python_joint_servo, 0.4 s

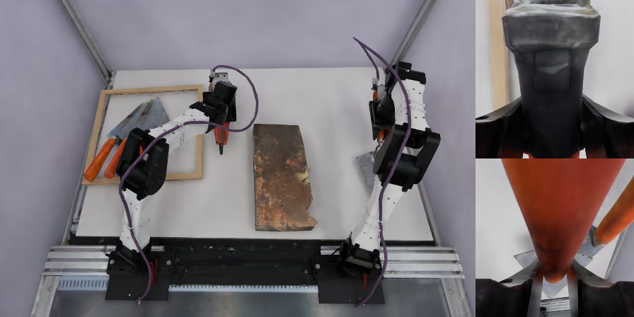R joints -17 126 115 -71 4 -15, 404 -445 95, 10 -10 -99, -4 -99 10, 26. L joints -30 122 93 -17 -24 -23, 503 82 83, 76 4 -65, 5 -100 0, 54. Camera -142 -19 964, 46 4 -88, 2 -100 -3
right.servo_j([-0.299, 2.200, 2.009, -1.246, 0.073, -0.253])
right.gripper.move(0.026)
left.servo_j([-0.526, 2.138, 1.632, -0.291, -0.426, -0.400])
left.gripper.move(0.054)

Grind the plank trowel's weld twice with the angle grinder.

right.servo_j([-0.300, 2.196, 1.996, -1.237, 0.096, -0.257])
right.gripper.move(0.000)
left.servo_j([-0.528, 2.134, 1.630, -0.253, -0.429, -0.399])
left.gripper.move(0.014)
